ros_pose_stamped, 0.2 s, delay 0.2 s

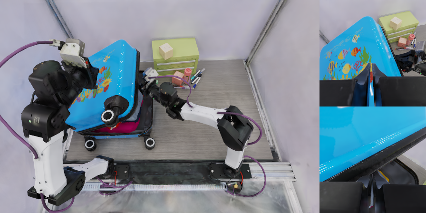R 358 146 284, 62 78 9, 78 -62 0, 0. L 255 247 502, 96 -20 -21, -21 -98 -2, 0. Camera -154 9 951, 50 3 -87, 0 -100 -4
right_pose: {position: {x: 0.3576, y: 0.1459, z: 0.2843}, orientation: {x: -0.606, y: -0.294, z: -0.666, w: 0.320}}
right_gripper: {position: 0.0000}
left_pose: {position: {x: 0.2545, y: 0.2473, z: 0.5022}, orientation: {x: 0.772, y: -0.088, z: 0.626, w: 0.060}}
left_gripper: {position: 0.0000}

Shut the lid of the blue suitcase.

right_pose: {position: {x: 0.3596, y: 0.1253, z: 0.2230}, orientation: {x: -0.625, y: -0.290, z: -0.655, w: 0.309}}
left_pose: {position: {x: 0.2585, y: 0.2447, z: 0.5032}, orientation: {x: 0.772, y: -0.090, z: 0.626, w: 0.064}}
